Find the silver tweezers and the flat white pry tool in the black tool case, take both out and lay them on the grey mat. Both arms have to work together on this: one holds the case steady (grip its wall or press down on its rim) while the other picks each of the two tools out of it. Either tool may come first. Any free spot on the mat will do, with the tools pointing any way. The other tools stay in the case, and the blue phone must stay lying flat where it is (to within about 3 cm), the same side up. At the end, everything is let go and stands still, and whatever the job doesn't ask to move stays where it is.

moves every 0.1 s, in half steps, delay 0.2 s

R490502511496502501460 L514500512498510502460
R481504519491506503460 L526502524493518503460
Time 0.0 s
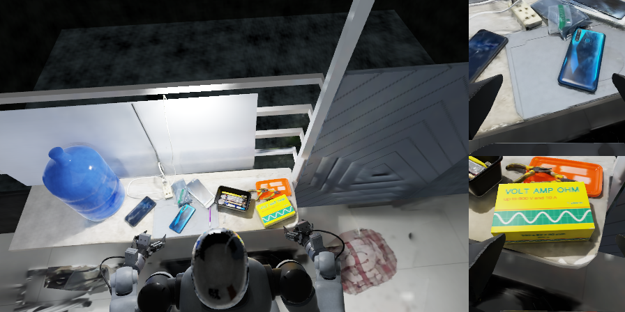C557 R566815358475560576595499531099e572768211 L400817351517557580598500479098e406771204

R469498529491506503460 L538502539491526505460
R465496529491506503460e561504536 L547502546489532506460e370488577
R460496534491506503471e643442553 L551502551489536506460e359474595
R457506530486506502485 L547506548487536508466
R451512531484506501500 L545506548487534506481
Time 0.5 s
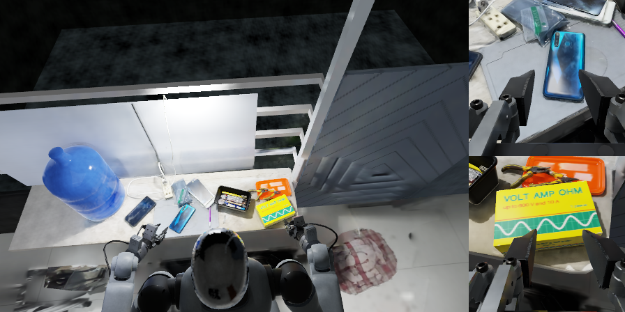C557 R561815365480565573597504522032e585770223 L411817360533564569589502455028e382769220

R449508538483506503500 L547504548489534506493e388444630
R447504542483506503500e597490651 L547508548489534508500e392414641
R452504545484508501500e567508654 L543508547490534511500
R471502528492504501500 L522506530495518505500
R473502530492504501500 L524508528497516506500e473456579
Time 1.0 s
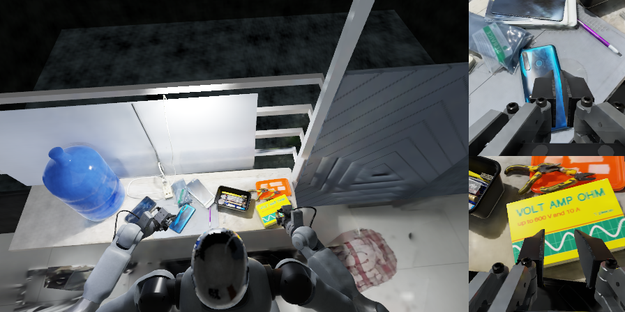C557 R550818374484576563599511512029e614761251 L425819372548573548570501429009e356758251

R466508533486510502500e524506619 L550512532497526508500e489506593
R470498534492506501500e526484605 L531506533501522508500e501526571
R475502528492504501500 L541504533499522506500
R467508531487508504500 L549510536498526510500
R469504529491508503500e484530574 L545504534501520504500
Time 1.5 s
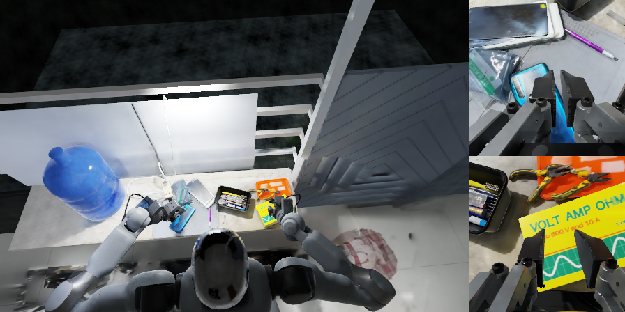C557 R543819380487581557599513505029e619764275 L433821378551577539557503418009e352756270

R467504529489508502500e485516579 L541508533501520506500
R469510529486508502500 L551512536499528508500e522520591
R471506528491506505500 L546506530499522506500e516506576
R474510524491508503500e482508560 L535508534501520508500
R472514524486510502500e478504573 L551512534499526508500
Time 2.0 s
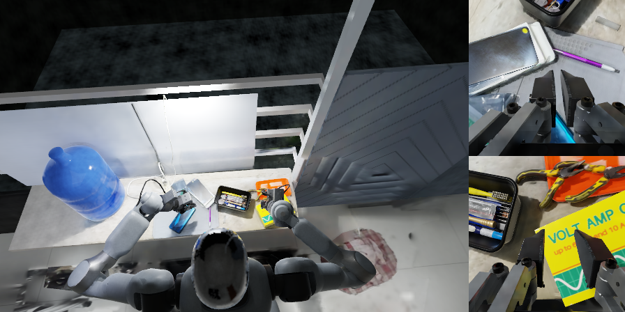C557 R535821387488587548599516496029e611774294 L447823387553581526536507407009e359768292

R474510522489506502500 L544508529499522506500
R474510522489508502500 L539510533501520508500
R473516520485510504500e476500559 L549514536500526510500
R474512520491508505500e491480553 L546508528499522506500
R485512518492508501500 L537510532499520506500
